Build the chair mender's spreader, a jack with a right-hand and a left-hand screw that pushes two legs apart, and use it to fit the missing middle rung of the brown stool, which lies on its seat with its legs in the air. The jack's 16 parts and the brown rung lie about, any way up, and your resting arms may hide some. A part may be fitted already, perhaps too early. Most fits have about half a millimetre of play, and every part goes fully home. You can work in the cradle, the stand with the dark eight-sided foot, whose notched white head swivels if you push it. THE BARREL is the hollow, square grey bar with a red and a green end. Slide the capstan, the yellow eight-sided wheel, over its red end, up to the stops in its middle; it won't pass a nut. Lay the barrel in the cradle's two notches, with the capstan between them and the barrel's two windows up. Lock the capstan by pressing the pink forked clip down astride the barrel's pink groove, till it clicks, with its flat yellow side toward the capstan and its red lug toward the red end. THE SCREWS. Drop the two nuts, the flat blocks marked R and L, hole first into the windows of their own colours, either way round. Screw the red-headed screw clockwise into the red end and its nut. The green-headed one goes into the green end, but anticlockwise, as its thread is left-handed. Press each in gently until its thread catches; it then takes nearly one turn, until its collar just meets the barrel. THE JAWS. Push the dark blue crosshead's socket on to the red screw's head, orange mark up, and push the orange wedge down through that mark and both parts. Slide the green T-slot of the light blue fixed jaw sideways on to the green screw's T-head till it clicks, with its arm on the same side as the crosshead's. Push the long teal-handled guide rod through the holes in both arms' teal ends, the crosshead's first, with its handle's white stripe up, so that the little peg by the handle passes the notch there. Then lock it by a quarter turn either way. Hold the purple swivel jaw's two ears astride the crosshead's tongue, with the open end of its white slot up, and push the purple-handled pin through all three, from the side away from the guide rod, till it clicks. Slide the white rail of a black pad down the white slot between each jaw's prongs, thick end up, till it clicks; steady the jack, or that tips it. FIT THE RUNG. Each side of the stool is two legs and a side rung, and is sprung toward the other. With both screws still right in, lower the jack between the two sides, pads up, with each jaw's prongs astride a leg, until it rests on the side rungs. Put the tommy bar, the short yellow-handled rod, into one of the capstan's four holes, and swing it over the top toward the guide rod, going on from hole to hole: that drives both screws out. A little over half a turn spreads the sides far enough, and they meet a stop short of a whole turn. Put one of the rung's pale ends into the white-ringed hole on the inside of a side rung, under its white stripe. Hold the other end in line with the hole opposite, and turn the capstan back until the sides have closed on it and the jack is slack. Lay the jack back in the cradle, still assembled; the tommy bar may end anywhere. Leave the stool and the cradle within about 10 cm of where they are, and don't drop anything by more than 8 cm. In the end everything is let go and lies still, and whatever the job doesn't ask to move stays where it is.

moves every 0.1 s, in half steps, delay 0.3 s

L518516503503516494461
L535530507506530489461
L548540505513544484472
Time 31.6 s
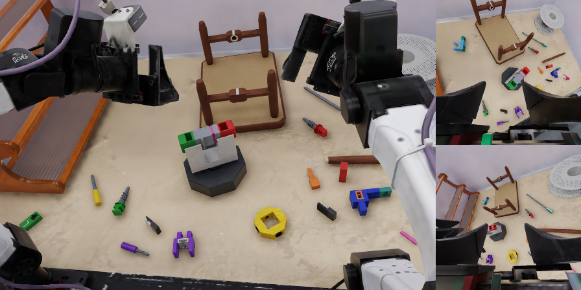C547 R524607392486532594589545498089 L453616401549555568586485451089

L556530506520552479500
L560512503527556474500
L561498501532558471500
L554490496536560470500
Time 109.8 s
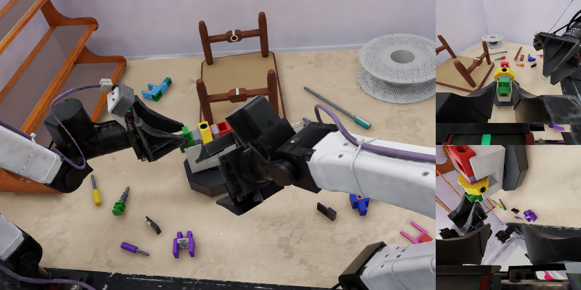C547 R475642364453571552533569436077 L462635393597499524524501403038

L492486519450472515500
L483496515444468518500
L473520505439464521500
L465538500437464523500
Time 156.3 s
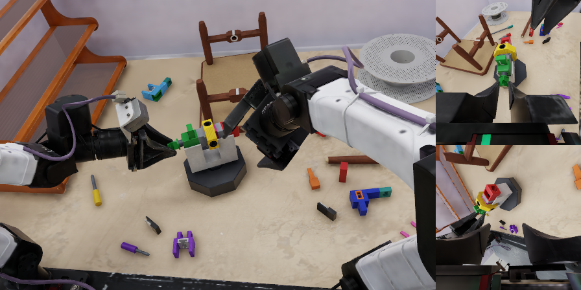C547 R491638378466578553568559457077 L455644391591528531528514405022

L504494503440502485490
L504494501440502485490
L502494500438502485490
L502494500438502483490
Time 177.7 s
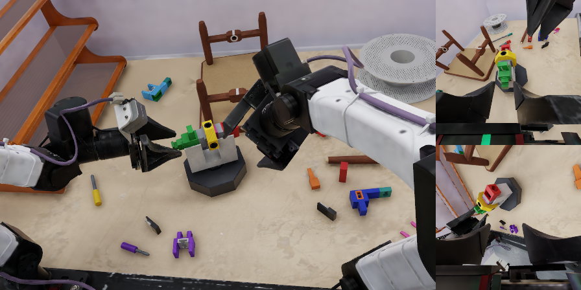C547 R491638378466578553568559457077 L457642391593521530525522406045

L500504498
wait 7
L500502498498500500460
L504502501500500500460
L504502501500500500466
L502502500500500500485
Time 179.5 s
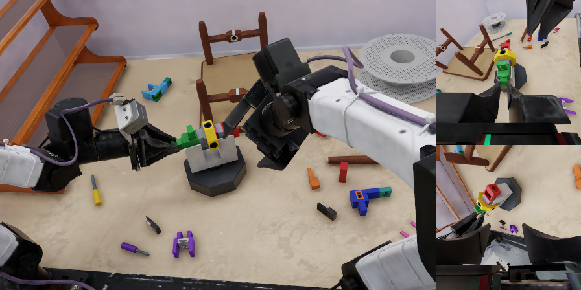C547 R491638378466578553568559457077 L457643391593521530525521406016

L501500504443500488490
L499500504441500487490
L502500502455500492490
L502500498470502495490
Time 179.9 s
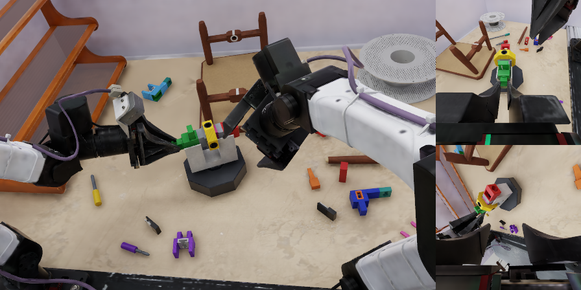C547 R491638378466578553568559457077 L457643391594521526526504404016

L502500498482500499490
L500502502488500500490
L500500500500500500490
hold
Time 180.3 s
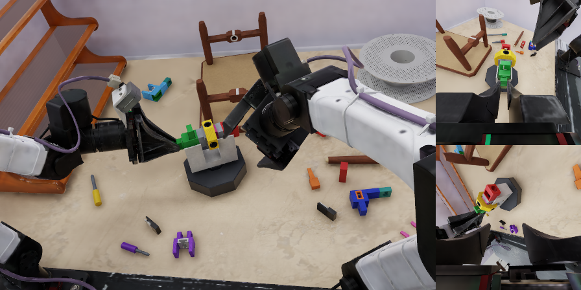C547 R491638378466578553568559457077 L457643391595521523526487404016

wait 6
L500500500500500500530
L500500500500500500530
L500500500500500500527
hold
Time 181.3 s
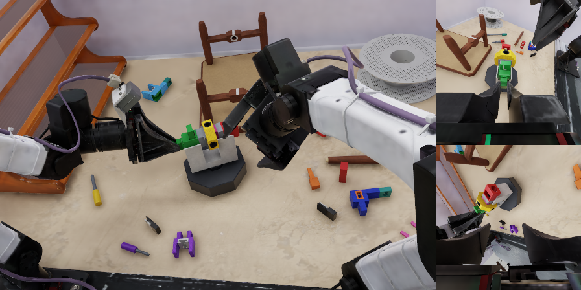C547 R491638378466578553568559457077 L457643391595521523527486405016

hold
hold
hold
hold
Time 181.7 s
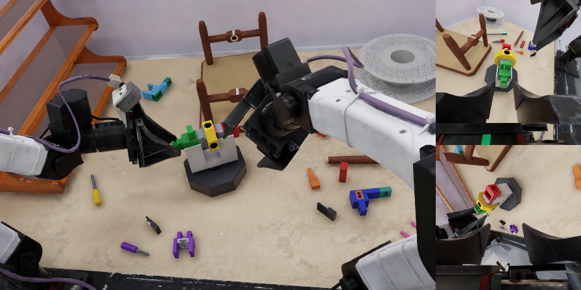C547 R491638378466578553568559457077 L457643391595521523527485405044

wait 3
L486490497
L470480495
L459472490
L450464487
L453474512499498504500
L457488537496494509500
L460494564493488515500
L471488558498492512500
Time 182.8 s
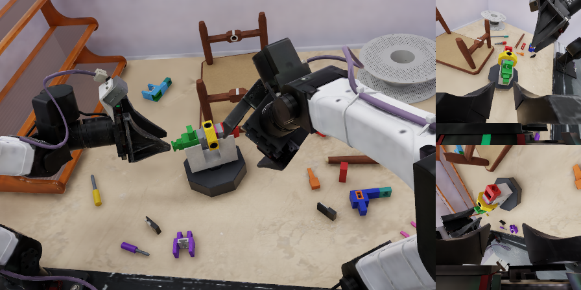C547 R491638378466578553568559457077 L452638392595519526529486405044

L476494565498490512500
L477506569496488513500
L474510585495484515500
L478504575499484514500
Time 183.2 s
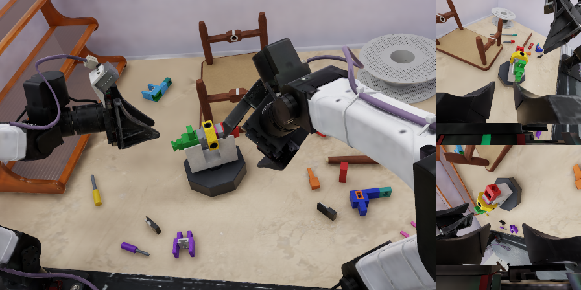C547 R491638378466578553568559457077 L446637400592525531536484408044

L478502577501482514495
L477506581499480516495
L474508597499476518500
L476508585499478516500
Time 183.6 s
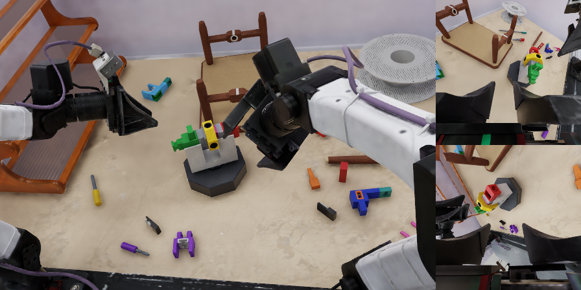C547 R491638378466578553568559457077 L443639411588531536543482411044

L477510583501478516500
L476512585499478516500
L476512599499476518500
L476508585501480516500
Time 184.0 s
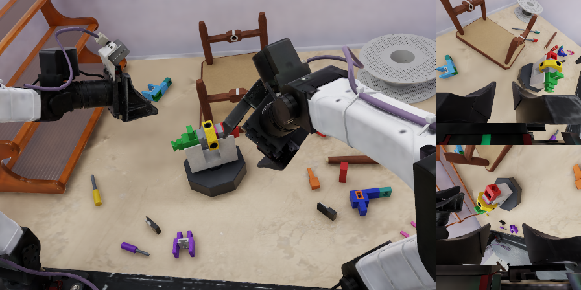C547 R491638378466578553568559457077 L441641422582538543552482416040

L477512583501478516500
L477514583501478518500
L476516597499476518500
L479512582499480516500
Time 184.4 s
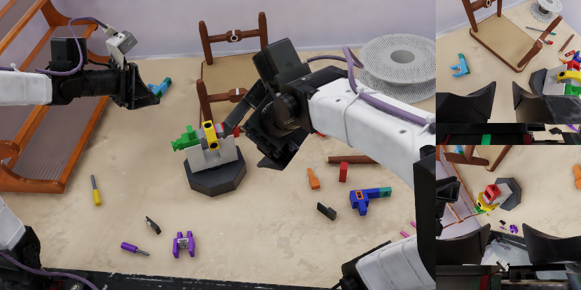C547 R491638378466578553568559457077 L440645434575545549561483422040

L479516580499478516500
L479518582499476518500
L482520596499474518500
L486516579497480516500
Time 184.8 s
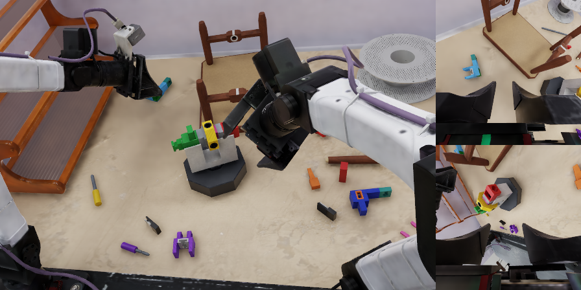C547 R491638378466578553568559457077 L438648446567551554569486429040

L489520573495478515500
L489524573495478515500
L493526584495476515500
L495524570496480513500
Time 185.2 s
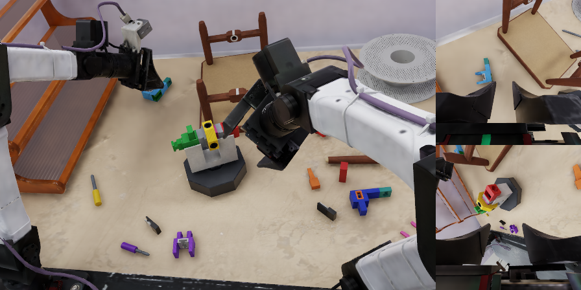C547 R491638378466578553568559457077 L437653458557557559576491436040

L500526553496482511500
L505520542496484509500
L507514540499486508500
L507512538501488508500
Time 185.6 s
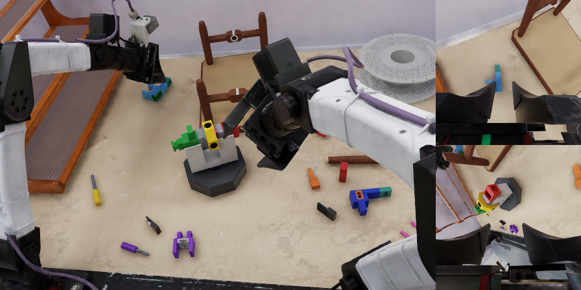C547 R491638378466578553568559457077 L435658470547562563582494443040

L504508531501490506500
L503504527499490506500
L504500525501492504500
L506498523501492504500
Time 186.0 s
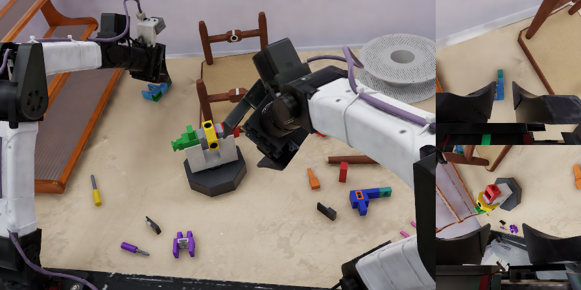C547 R491638378466578553568559457077 L437663475542565564585496448040

L506500521501494504500
L506500521501494504500
L507498518501494504500
L504494513
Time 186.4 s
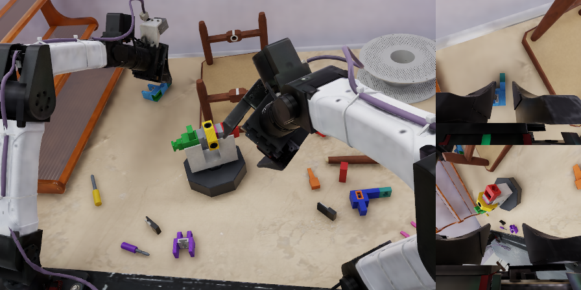C547 R491638378466578553568559457077 L437665478538566565587498451040

L502490509
L502486509
L502486509
L504486509
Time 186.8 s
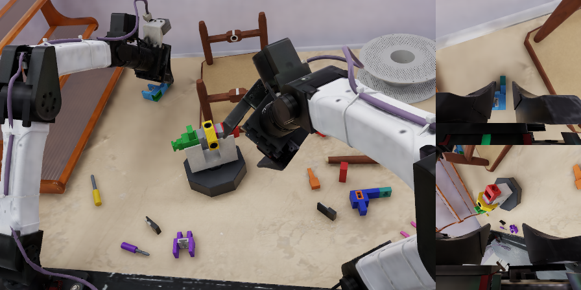C547 R491638378466578553568559457077 L437667479536567565588499452040

L504488509
L503492505
hold
L498504498
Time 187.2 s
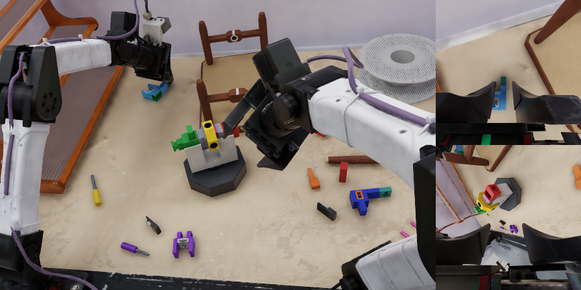C547 R491638378466578553568559457077 L437665480535567566588500453040

L498504500
hold
hold
hold
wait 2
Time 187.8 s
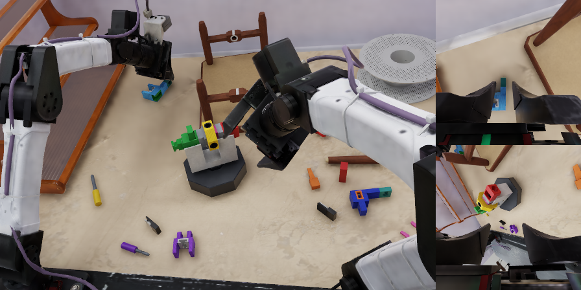C547 R491638378466578553568559457077 L438665480535566566588500453040

L495506503502498498495
L491512506502498498495
L488516508
L491522506
L495526503
